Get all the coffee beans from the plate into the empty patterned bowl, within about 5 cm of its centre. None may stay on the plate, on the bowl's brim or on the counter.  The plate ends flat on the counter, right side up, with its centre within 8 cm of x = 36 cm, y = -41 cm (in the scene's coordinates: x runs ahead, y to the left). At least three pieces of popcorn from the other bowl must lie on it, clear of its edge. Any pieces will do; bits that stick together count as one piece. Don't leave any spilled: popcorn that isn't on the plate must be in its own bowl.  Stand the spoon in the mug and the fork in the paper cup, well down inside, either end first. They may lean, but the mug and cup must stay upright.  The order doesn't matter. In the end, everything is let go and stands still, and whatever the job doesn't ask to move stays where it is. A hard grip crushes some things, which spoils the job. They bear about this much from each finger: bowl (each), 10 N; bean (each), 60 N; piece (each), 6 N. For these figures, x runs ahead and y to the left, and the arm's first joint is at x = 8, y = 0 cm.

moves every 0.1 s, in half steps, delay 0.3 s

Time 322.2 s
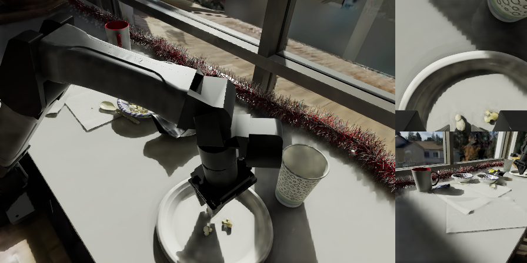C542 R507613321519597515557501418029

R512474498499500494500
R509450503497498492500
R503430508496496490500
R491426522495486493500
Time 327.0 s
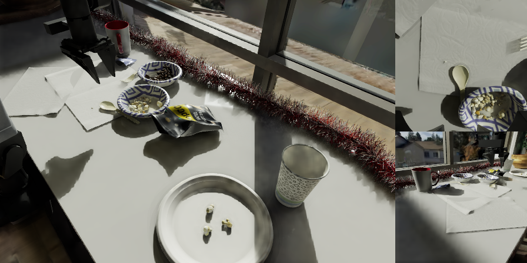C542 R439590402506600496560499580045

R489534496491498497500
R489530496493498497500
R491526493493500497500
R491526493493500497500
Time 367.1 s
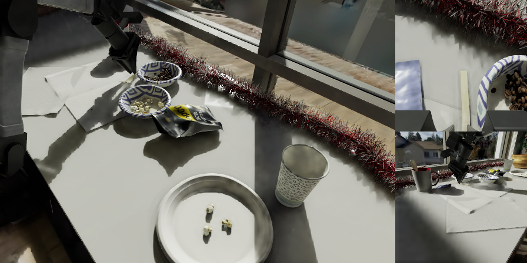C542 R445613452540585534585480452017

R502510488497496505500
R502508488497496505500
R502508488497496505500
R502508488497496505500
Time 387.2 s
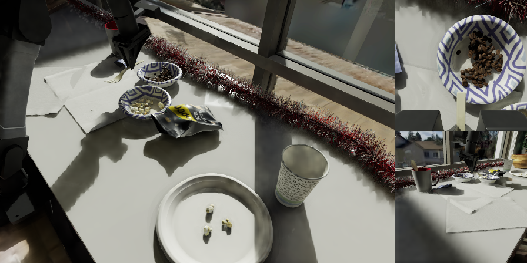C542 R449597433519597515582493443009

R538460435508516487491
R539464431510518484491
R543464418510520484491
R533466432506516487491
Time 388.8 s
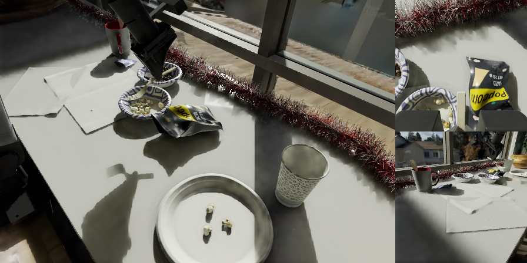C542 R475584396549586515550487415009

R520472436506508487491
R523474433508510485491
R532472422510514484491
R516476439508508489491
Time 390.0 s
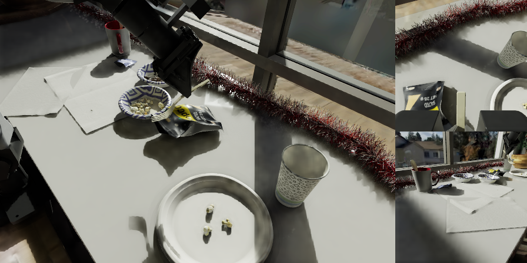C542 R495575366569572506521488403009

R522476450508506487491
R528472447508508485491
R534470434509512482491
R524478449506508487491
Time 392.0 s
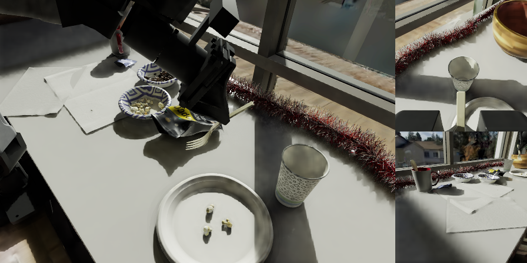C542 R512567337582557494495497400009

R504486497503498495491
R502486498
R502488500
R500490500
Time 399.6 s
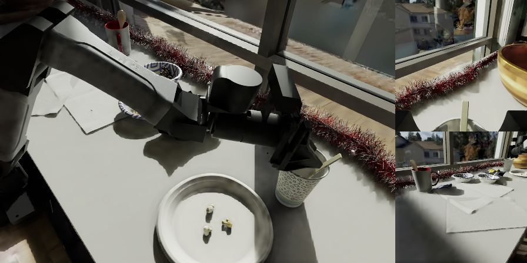C542 R555584332599514494494500400036

R490414502502500522500
R492416501502500526500
R472410503502500524500
R456414505501500520500
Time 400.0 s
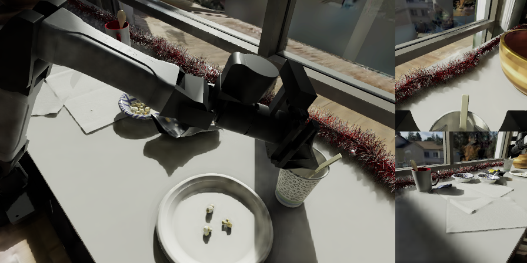C542 R554584332595531494494500400036

R436462506502500522500
R424484508502500522500
R422486509501500518500
R415468514502500510500
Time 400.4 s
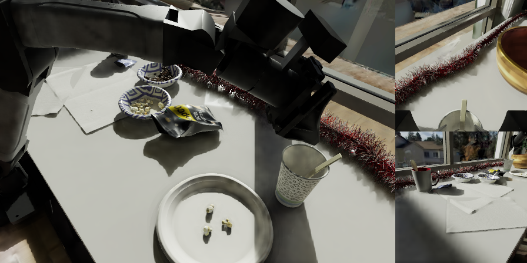C542 R548570333588547495494500400036

R408462519501500506500
R406468520501500506500
R409472523
R413478528
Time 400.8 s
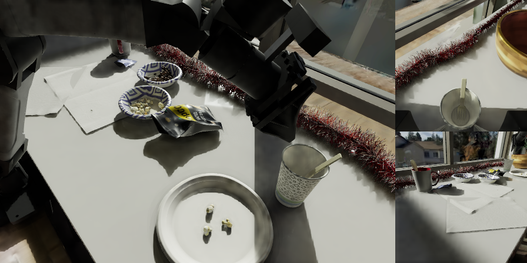C542 R537569333583556495494500400036

R422486529
R441492522
R448498517501504506500
R452502514501506506500
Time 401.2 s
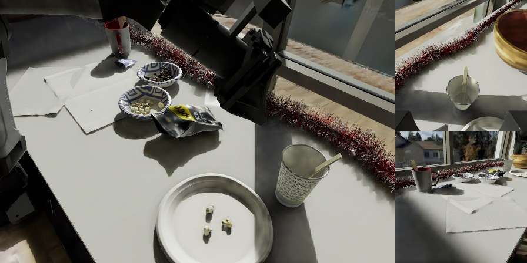C542 R523562337583556496496499400036

R452504516503504506500
R456500513503504504500
R459500511
R463502510
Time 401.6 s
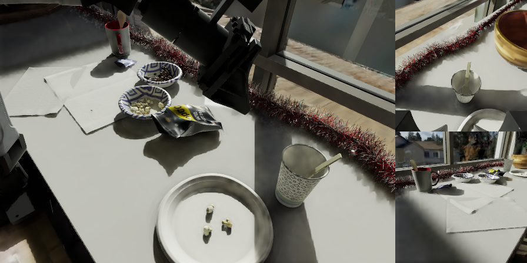C542 R519560338582556495495499400036

R469508509501504506500
R469510511501504506500
R467508511503504504500
R467504511
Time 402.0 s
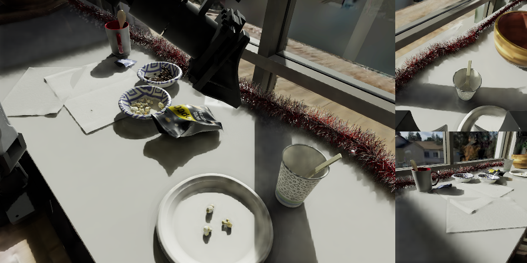C542 R515558339583556495495499400036

R471504509
R477506506
R479514506501504506500
R479516506501502506500
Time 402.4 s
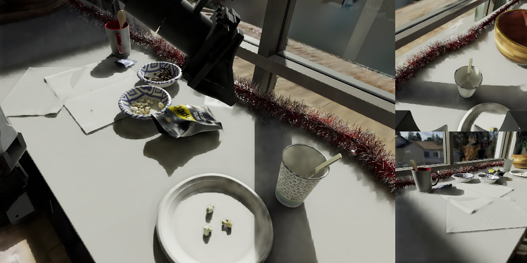C542 R514557340583556495495499400036

R481514505501502506500
R485510505
R490502502
R494500501
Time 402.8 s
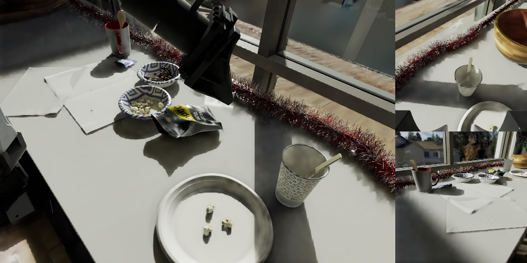C542 R512558341582557495495499400036

hold
hold
hold
hold
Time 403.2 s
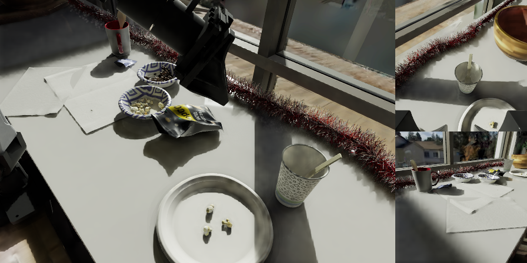C542 R511558341582557494494499400036

hold
hold
hold
hold
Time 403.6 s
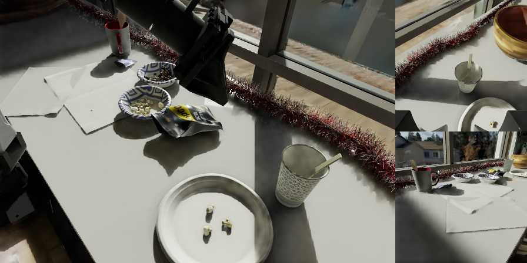C542 R511558341581558494494499400036

hold
hold
hold
hold
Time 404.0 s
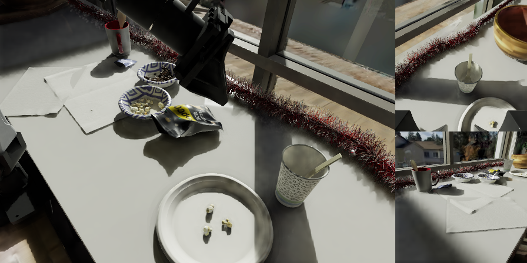C542 R511558341581558494494499400036

hold
hold
hold
hold
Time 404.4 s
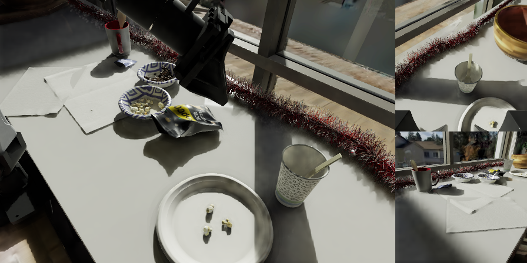C542 R511558341581558494494499400036

done
